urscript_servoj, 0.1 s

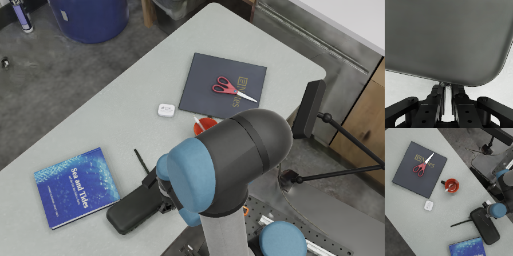R joints -207 -72 150 -168 -90 -21, 343 -25 33, 1 0 -100, -11 -99 0, 7. Camera 51 342 1304, 26 -43 -86, -85 -52 0
servoj([-3.6195, -1.2559, 2.6128, -2.9322, -1.5665, -0.3683])
rq_move(235)

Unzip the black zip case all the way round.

servoj([-3.6010, -1.2514, 2.6081, -2.9283, -1.5632, -0.3512])
rq_move(255)
